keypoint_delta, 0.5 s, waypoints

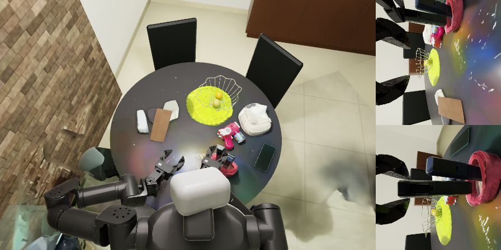R 162 1122 422, 45 42 79, -88 7 46, 43. L -60 1135 400, 42 50 76, -87 -1 50, 61. Camera 1364, 0 89 45, 100 0 0

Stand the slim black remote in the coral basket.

R502512498462503521539497481 L500500500496500502503500498
